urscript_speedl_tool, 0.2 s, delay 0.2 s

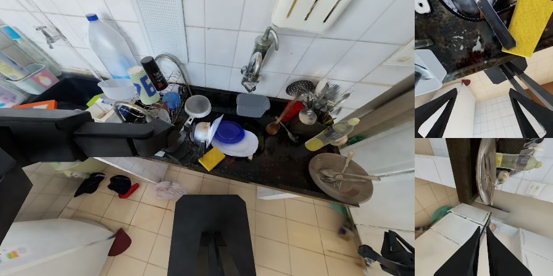R 578 469 -83, 45 35 82, 0 -92 40, 11. L -121 452 175, 3 100 -8, 84 -7 -54, 95. Base. Camera 570, 0 86 50, 100 0 0

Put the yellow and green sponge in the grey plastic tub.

speedl(in_tool([0.000, 0.000, 0.000, 0.00, 0.00, 0.00]), a=5) # right
rq_move(225) # right
speedl(in_tool([0.000, 0.000, 0.000, 0.00, 0.00, 0.00]), a=5) # left
rq_move(10) # left
set_base([0.014, -0.016, -0.09])
